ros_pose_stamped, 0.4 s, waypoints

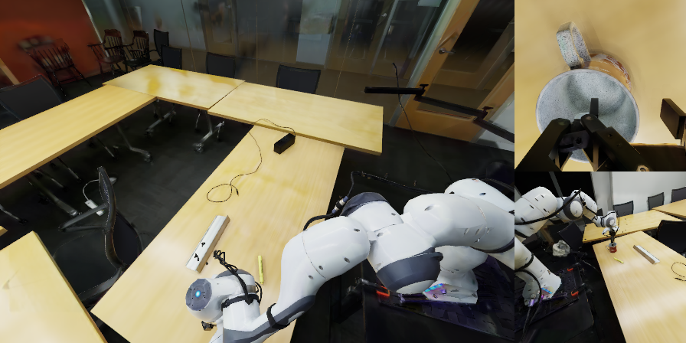R 659 304 72, -7 -8 -99, 64 77 -10, 65. Camera 494 433 978, 21 -68 -70, -96 -28 -1
pose: {position: {x: 0.6592, y: 0.3037, z: 0.0716}, orientation: {x: -0.339, y: -0.939, z: 0.048, w: 0.019}}
gripper: {position: 0.0646}

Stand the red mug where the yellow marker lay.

pose: {position: {x: 0.6605, y: 0.3024, z: 0.0713}, orientation: {x: -0.339, y: -0.939, z: 0.049, w: 0.018}}
gripper: {position: 0.0245}
